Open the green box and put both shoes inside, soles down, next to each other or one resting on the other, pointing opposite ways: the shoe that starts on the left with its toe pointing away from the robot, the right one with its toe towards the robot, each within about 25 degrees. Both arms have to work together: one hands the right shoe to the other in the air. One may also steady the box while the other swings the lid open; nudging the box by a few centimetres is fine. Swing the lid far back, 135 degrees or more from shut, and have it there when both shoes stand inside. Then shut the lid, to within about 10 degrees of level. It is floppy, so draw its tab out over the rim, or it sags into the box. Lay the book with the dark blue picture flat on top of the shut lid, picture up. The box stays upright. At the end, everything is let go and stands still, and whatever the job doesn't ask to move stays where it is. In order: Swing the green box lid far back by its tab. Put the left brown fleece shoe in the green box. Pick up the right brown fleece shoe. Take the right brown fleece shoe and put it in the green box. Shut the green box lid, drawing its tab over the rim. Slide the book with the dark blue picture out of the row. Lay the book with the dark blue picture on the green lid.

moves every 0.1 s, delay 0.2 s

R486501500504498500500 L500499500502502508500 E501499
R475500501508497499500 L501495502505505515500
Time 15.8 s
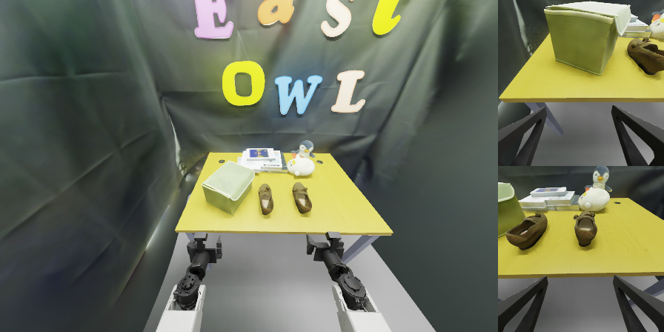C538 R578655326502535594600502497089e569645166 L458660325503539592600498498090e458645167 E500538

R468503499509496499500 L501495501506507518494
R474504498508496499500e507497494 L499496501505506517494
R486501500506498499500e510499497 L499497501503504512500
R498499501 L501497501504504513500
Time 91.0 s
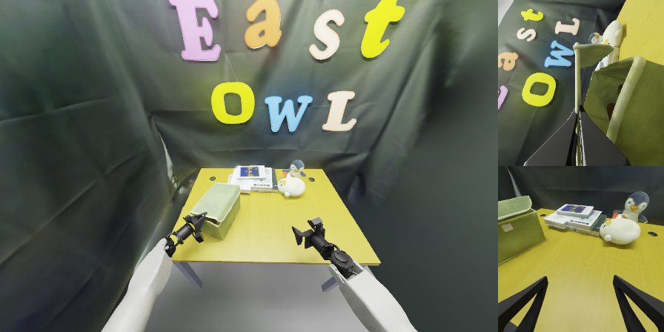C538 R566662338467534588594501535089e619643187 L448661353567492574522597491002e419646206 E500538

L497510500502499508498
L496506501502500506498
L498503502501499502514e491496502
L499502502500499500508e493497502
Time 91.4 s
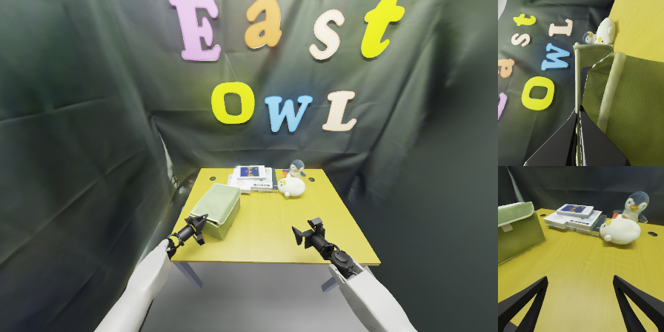C538 R566662338467534588594501535089e619643187 L449664352567496574513599493002e413643206 E500538

L496501502500499500505
L498501502
L499501502
L498501502
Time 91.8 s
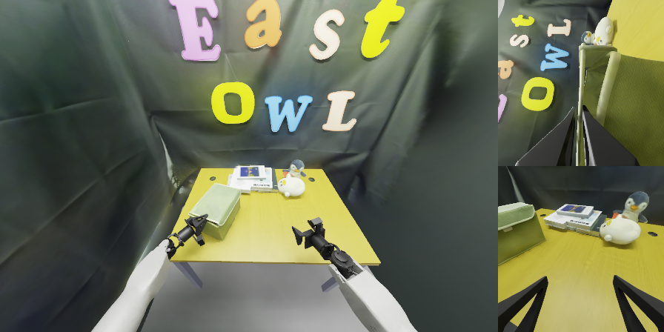C538 R566662338467534588594501535089e619643187 L449665352567497574512599493010e411642206 E500538

L499501502
L499501501
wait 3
R501498515496503498500 L498501497
R501495529491505497500 L496501492
R499485539492505498500 L496501489
R498482541493506498500 L498502486e482490490
R498487539492506498500 L498503485e478487490
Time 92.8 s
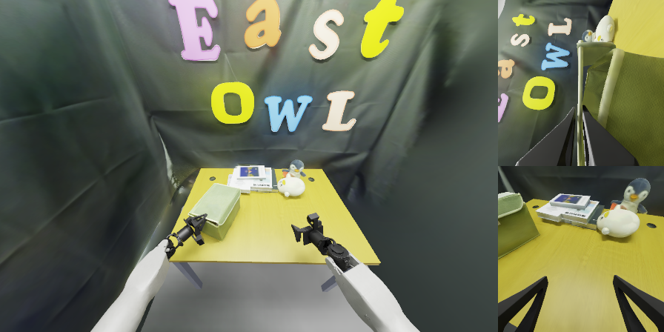C538 R564664348472544585595501531089e615646199 L445666356566496575512599494010e408643209 E500538

R496491536491505498500 L495501486
R494491537491505498500 L494499485
R493492540491506498500 L497499484
R491493537493505499500e482500549 L499502483e485490488
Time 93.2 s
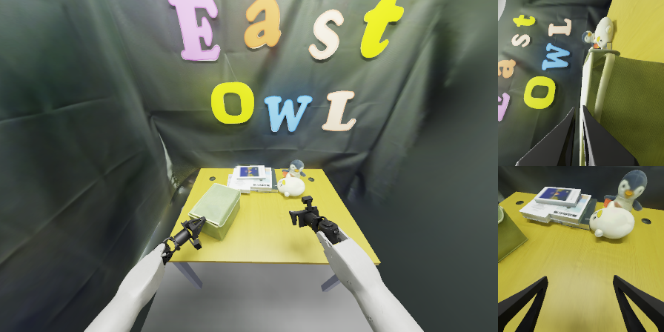C538 R565660363481556581597500523089e607650217 L443665352565496576512599494010e403639205 E500538

R487496535493504500496e492494550 L496496479499501500517e479484484
R489500535491504499500 L493487474499501501517
R494500535491505498500 L492485474499501501510
R493498538492505497500e515476558 L494489478498500498511
